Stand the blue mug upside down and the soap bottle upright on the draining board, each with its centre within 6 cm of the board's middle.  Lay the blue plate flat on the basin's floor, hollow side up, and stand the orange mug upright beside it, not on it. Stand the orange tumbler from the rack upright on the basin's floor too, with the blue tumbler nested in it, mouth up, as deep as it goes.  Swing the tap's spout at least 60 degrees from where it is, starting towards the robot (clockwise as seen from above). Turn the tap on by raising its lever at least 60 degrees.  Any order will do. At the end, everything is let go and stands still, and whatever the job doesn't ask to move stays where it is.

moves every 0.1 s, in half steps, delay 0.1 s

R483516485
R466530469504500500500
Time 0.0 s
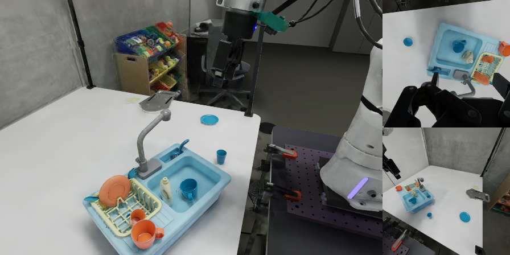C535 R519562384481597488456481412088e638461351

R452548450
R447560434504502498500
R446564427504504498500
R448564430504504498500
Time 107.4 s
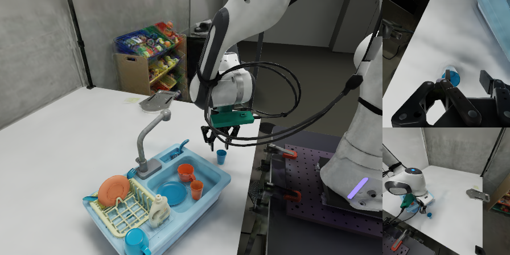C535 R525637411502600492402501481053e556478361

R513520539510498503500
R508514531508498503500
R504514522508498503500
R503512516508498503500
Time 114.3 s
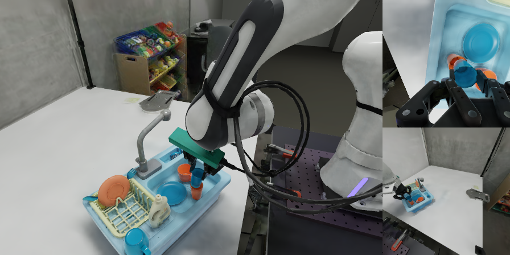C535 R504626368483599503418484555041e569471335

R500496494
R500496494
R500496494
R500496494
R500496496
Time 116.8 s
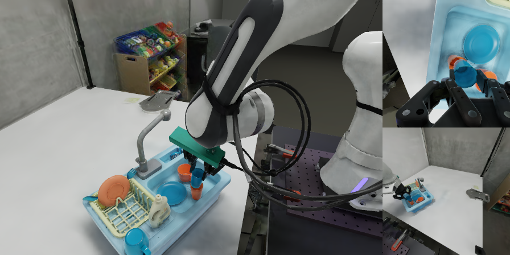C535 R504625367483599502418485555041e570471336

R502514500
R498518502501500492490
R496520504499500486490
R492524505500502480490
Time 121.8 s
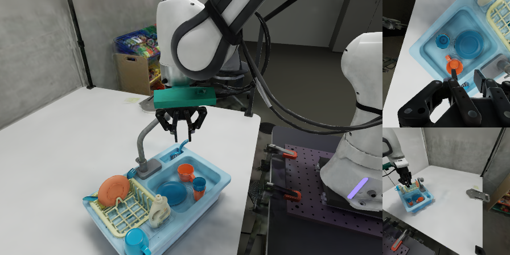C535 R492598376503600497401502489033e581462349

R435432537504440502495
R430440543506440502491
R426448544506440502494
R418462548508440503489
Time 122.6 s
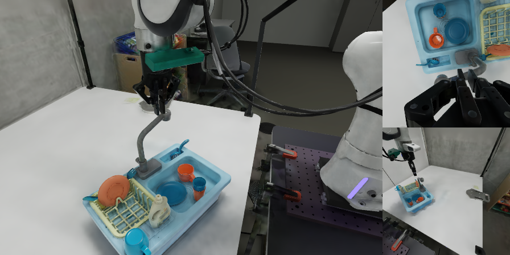C535 R475582387499600496421496439012e576464351

R418534542510456497490
R419546540510452497493
R441572529508460497494
R466594521506470496500
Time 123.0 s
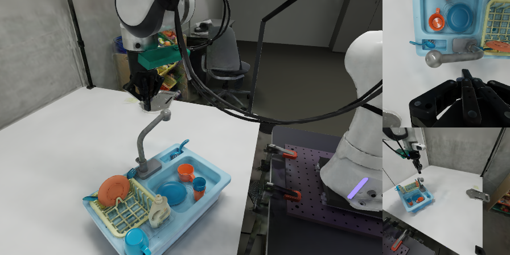C535 R466584393498600498435497424000e567470349

R483590511506482496500
R500572502506488498500
R513552493506494500500
R528534482
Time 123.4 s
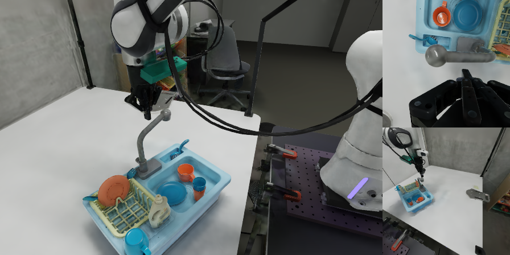C535 R466594395501600498441499419000e561474348

R538524473504500502500
R543514461
R544506453504502502500
R542504447504504502500
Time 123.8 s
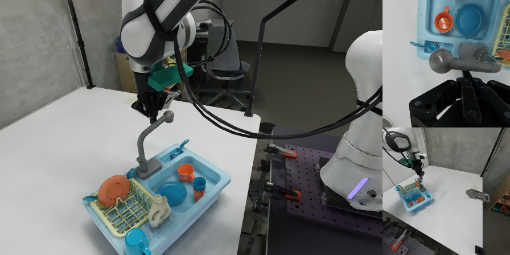C535 R471597393501600499440499420000e563473347

R539502443504504500500
R533502442504504500500
R527502440504504500500
R517502441506506502500
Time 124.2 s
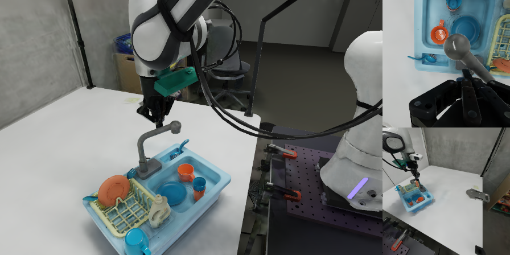C535 R475597386501600498438499422000e568470346

R511502441506506502500
R503502442506504502500
R496502446506504502500e512498475
R493500463506502502500e508500479
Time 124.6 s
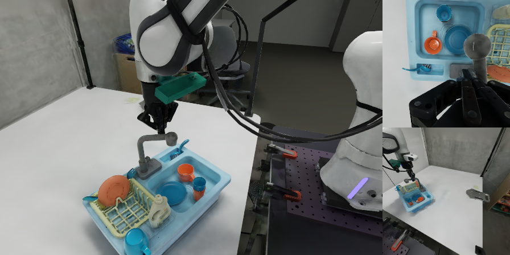C535 R478597377501600497435499424000e571468345

R492500479508500503500
R495508510499500510500
R499514534491500515500
R498524546480502526500
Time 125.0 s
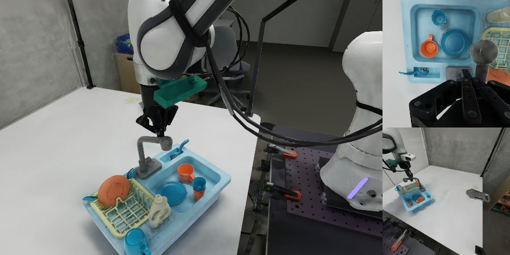C535 R478597374500600497433498425000e572467344

R498528548471500534500
R497528542467500539500
R495528536465498541500
R493526534467498541500
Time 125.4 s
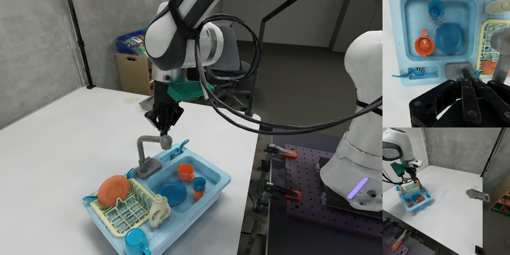C535 R478601380487598484433479429000e571467349

R493528534469500542500
R495530532469500540500
R495536532467498537500
R495542536467498537500
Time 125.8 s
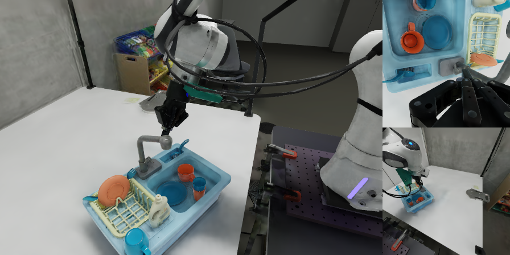C535 R478604385466587465438452438000e570468357

R495550538469498536500
R493548532480498522500
R492550527482498519500
R488550521485498517500
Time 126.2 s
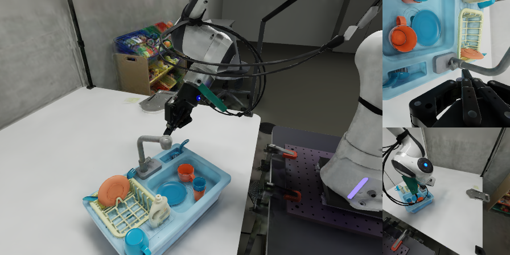C535 R479606391449570450450428451000e565471366

R489550517485498517500
R492550519487498511500
R496550520489498509500
R499548518489498509500
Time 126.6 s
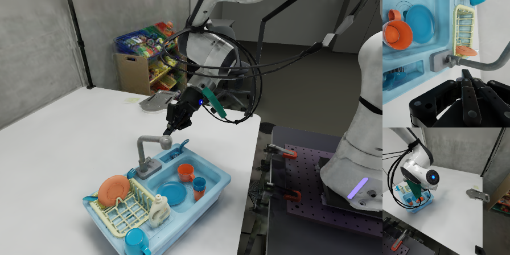C535 R478608393442559444458419459000e560475370

R501548516489498511500
R503550514487500511500
R503548512492500505500
R501546508
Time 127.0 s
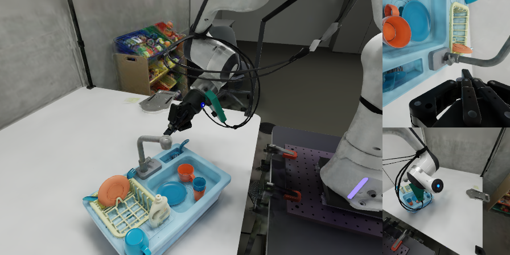C535 R478609395438550440464414465000e557479374

R500542502
R498538498
R498536498
R500534500
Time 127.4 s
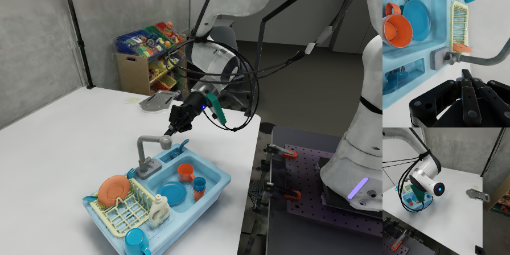C535 R478611395437548439465413466000e555481376

R502528504
R502518506
R502506506
hold
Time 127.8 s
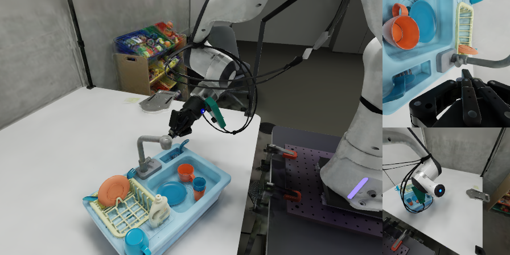C535 R478615395438550439464413466000e553483377

R500494500
R500494498
R502494498
R502494496
